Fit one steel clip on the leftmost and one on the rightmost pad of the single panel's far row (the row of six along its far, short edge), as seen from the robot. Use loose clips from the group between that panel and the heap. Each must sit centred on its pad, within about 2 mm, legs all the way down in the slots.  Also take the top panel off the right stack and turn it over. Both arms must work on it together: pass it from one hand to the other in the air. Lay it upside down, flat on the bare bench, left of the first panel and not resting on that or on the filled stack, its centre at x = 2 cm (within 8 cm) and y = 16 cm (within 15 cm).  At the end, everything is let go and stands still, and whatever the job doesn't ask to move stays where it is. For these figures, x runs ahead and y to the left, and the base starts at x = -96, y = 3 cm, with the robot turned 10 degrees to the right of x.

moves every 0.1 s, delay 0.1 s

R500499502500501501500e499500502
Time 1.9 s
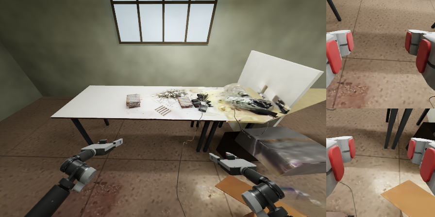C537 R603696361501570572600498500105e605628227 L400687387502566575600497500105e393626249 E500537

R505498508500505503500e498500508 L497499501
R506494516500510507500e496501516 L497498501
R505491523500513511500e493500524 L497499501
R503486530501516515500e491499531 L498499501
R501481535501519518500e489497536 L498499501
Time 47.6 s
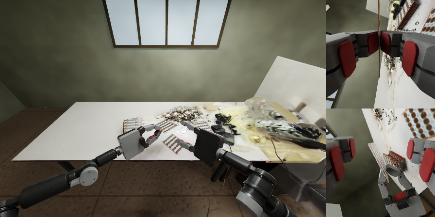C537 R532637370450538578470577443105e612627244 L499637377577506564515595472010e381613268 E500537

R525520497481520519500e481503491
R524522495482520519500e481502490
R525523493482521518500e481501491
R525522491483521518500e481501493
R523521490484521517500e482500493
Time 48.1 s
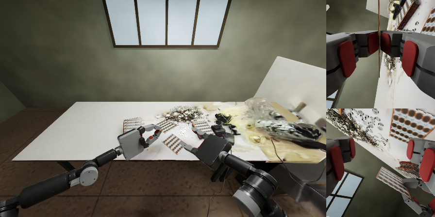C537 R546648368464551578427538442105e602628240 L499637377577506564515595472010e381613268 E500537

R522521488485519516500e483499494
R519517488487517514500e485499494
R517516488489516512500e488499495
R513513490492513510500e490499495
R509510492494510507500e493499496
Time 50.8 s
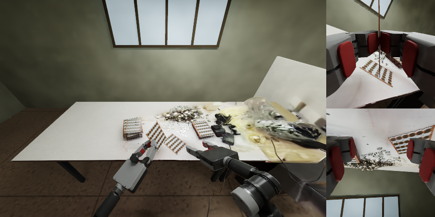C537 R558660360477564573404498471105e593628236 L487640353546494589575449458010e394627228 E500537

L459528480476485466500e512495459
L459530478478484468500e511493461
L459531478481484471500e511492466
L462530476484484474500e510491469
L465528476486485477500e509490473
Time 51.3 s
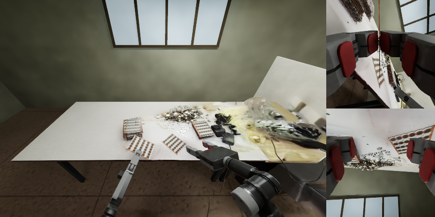C537 R558660360477564573404498471105e593628236 L465654343519511598535406504010e400625208 E500537

L470525478488487480500e507491477
L476521481491489485500e505492482
L483515485493492490500e504494488
L491509491496496494500e502496493
L497505496498498497500e501499498
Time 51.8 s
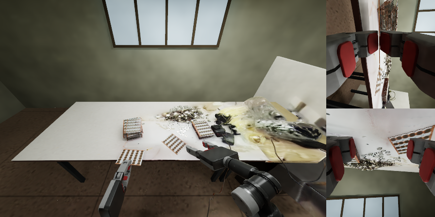C537 R558660360477564573404498471105e593628236 L451664334504524597504403523010e403621198 E500537

L500503498
hold
L501501499
L501501499
L502502499
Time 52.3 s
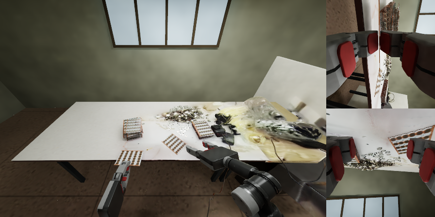C537 R558660360477564573404498471105e593628236 L450665333503525597503403524010e403621198 E500537

hold
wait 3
L500504504
L500508508
L499510510
L499510510
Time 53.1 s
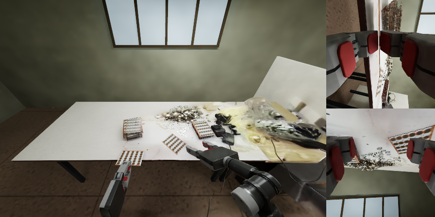C537 R558660360477564573404498471105e593628236 L451667335503525597503403525010e404621200 E500537

L500510510e509501504
L500510510e510501504
L499507506
L500507502
L500509501
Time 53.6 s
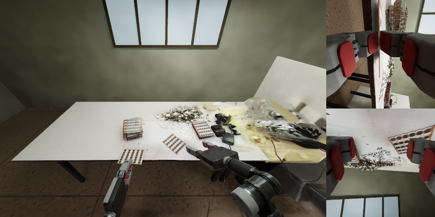C537 R558660360477564573404498471105e593628236 L451672339503525597503403525010e407623203 E500537

L500510500
L500510500
L500508500
L500505500
L500502500500500500540
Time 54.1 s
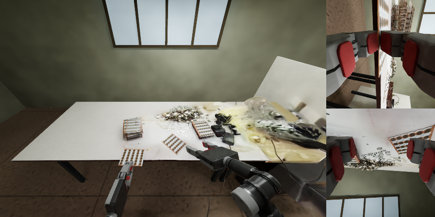C537 R558660360477564573404498471105e593628236 L451677339503525597503403525010e407624205 E500537

L500501500500500500540
L500500500500500500540
L499500501500500500540
L500500500500500500540
L500500500500500500522
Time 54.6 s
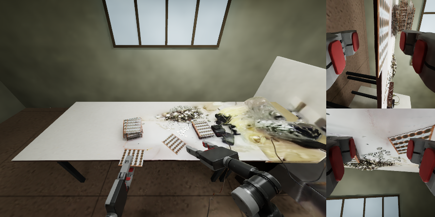C537 R558660360477564573404498471105e593628236 L451678339503525597503403525093e407624205 E500537

L500500500500500500507
hold
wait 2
L500505503
L500511505
L500512506
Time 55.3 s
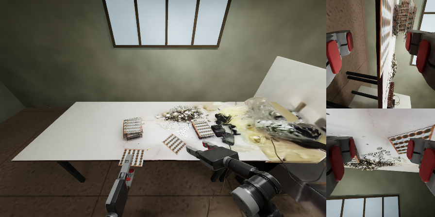C537 R558660360477564573404498471105e593628236 L451680340503525597502403525106e408624207 E500537

L500512507
L500512507
L500512507
L500512507
L500510506
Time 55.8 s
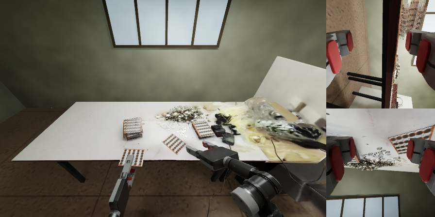C537 R558660360477564573404498471105e593628236 L451686343503525597502403525106e409626213 E500537

L500510505
L500511504
L500506509
L500502513
L500500514
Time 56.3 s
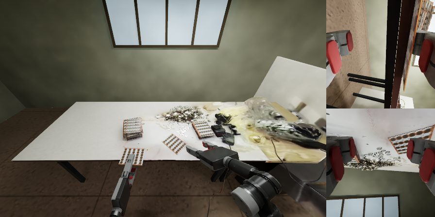C537 R558660360477564573404498471105e593628236 L451690347503525597503403525106e411627219 E500537

L500500514
L500500514
L500500513
L500494506
L500488499
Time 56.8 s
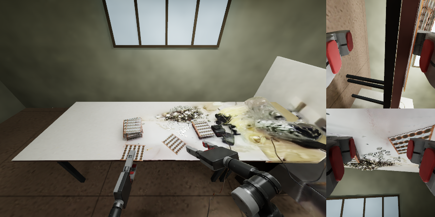C537 R558660360477564573404498471105e593628236 L451690353503525597503403524106e412628223 E500537

L499489496
L499494491
L500498487
L501499485
L500499485
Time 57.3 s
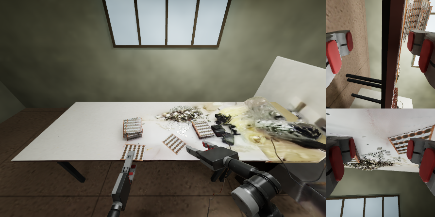C537 R558660360477564573404498471105e593628236 L451687349503525597502403525106e410627218 E500537

L500500489
L500500489
L500499487
L500499485
L500499485
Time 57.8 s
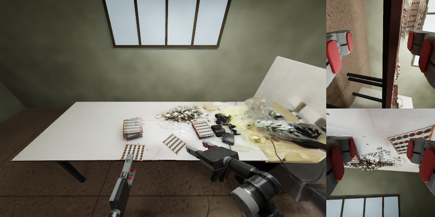C537 R558660360477564573404498471105e593628236 L451686343503525597503403525106e409626213 E500537

L501500489
L501495492
L500489493
L499488492
L500488492
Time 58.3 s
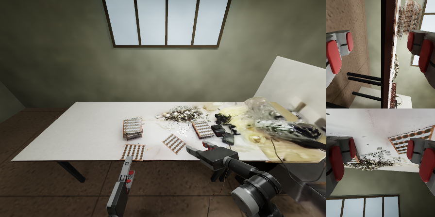C537 R558660360477564573404498471105e593628236 L451683338503524597503403524106e408625208 E500537

L500493495
L500492498
L500488499
L500486498
L500486498
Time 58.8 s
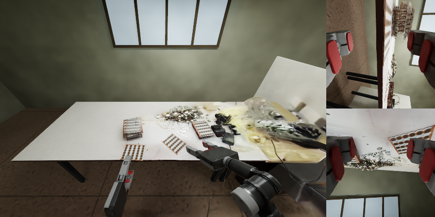C537 R558660360477564573404498471105e593628236 L451677336503525597503403524106e407623204 E500537

L500487498e504494487
L500487498e505494487
L499486498
L500486499
L500492499
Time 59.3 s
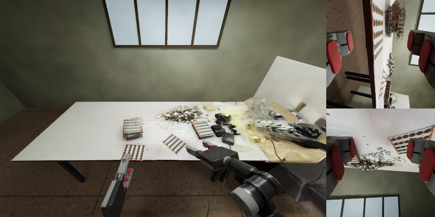C537 R558660360477564573404498471105e593628236 L451670336503525597503403524106e408621198 E500537

L500492499
L500488499
L500486499
L500486499e506493489
L500486499e507492488
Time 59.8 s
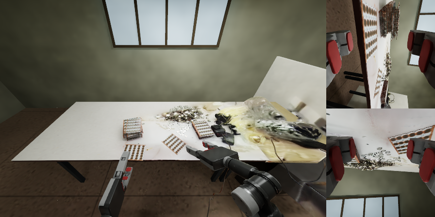C537 R558660360477564573404498471105e593628236 L451664335503525597503403525106e408619195 E500537

L499491499
L499491499
L500488499
L500486499
L500486498
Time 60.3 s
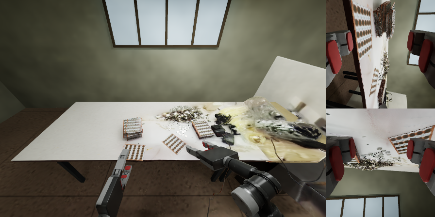C537 R558660360477564573404498471105e593628236 L451658335503525597503403524106e410616191 E500537

L500486498e507492490
L500491499e508493491
L499498499
hold
hold
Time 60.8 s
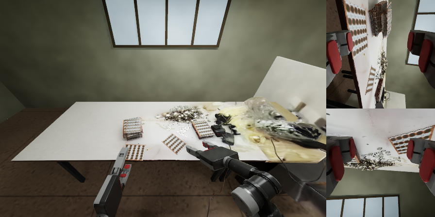C537 R558660360477564573404498471105e593628236 L451653334503525597503403525106e412614188 E500537

hold
B505500503
B510499506
B515498508
B518497510
B519496511
B519496511
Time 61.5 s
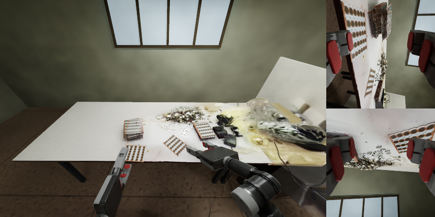C537 R555660364477564573404498472105e589627240 L448652339504525597503403525106e408613193 E500537

B518496511
B518496512
B518495512
B519495512
B519495511
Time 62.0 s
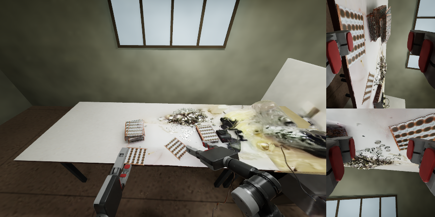C538 R558661360477564573404498472105e592628236 L450654335504525597503403525106e411615189 E500537

B519495511
B519496512
B519496512
B519496512
B519495512
